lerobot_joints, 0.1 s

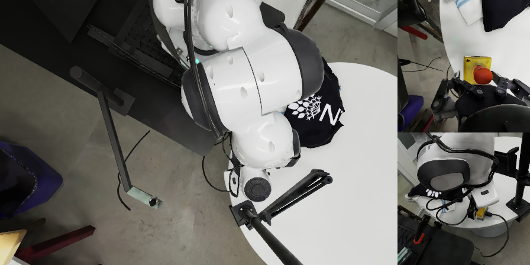R joints -50 37 8 -137 12 167 40, 270 335 49, -19 0 -98, 8 100 -1, 88. Camera 337 159 1152, -8 -4 -100, -49 87 0
{"j1.pos": -50.2, "j2.pos": 36.8, "j3.pos": 8.2, "j4.pos": -137.4, "j5.pos": 12.1, "j6.pos": 167.2, "j7.pos": 40.5, "grip.pos": 100}

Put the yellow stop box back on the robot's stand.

{"j1.pos": -50.3, "j2.pos": 38.2, "j3.pos": 8.6, "j4.pos": -136.3, "j5.pos": 13.0, "j6.pos": 168.0, "j7.pos": 40.6, "grip.pos": 100}
